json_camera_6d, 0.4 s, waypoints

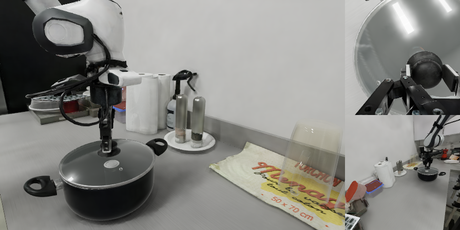R -173 78 537, -9 95 29, -23 -31 92, 46. Camera 397, 2 -95 -30
{"arm": {"position": [-0.173, 0.078, 0.537], "rotation": [-0.969, -0.016, -0.247, -0.231, -0.306, 0.924], "gripper": 0.046}}

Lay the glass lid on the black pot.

{"arm": {"position": [-0.162, 0.098, 0.548], "rotation": [-0.976, -0.019, -0.218, -0.202, -0.303, 0.931], "gripper": 0.006}}
